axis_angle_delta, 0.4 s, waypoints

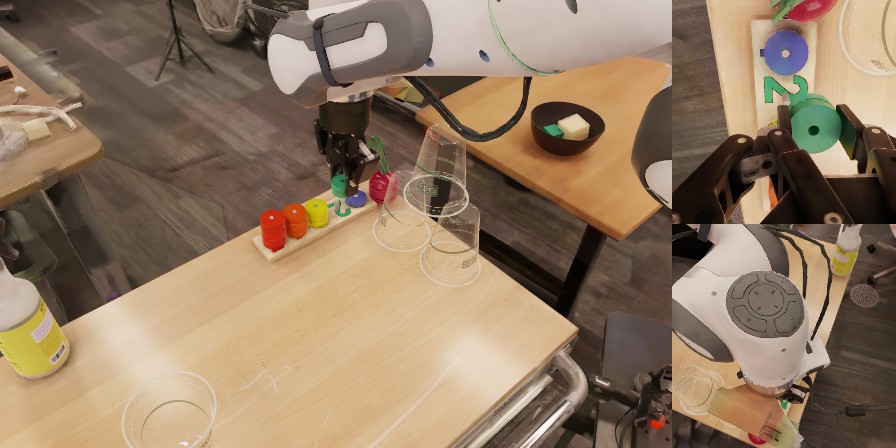R 651 -199 78, 0 0 -100, -87 48 0, 37. Camera 378 400 620, 31 -65 -69, -90 -43 0

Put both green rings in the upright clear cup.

position: -0.2 13.6 7.2; rotation: -0.86 0.44 -0.27 0.1; gripper: 2.5
